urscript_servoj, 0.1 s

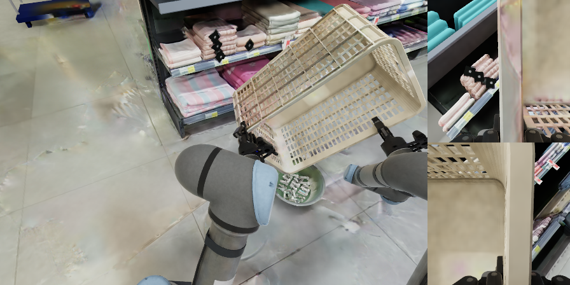R joints -116 -131 -105 59 122 46, 651 -560 464, 99 10 5, 10 -71 -70, 19. L joints -112 -125 -118 68 117 46, 597 -12 467, 100 7 7, 10 -70 -70, 20. Camera -69 71 1107, 66 5 -75, 6 -100 -1
servoj([-2.0290, -2.2876, -1.8301, 1.0338, 2.1229, 0.7979]) # right
rq_move(201) # right
servoj([-1.9626, -2.1896, -2.0644, 1.1887, 2.0342, 0.8110]) # left
rq_move(196) # left

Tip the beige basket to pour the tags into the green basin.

servoj([-2.0221, -2.2724, -1.8404, 1.0150, 2.1245, 0.7921]) # right
rq_move(255) # right
servoj([-1.9585, -2.1746, -2.0747, 1.1740, 2.0396, 0.8049]) # left
rq_move(254) # left
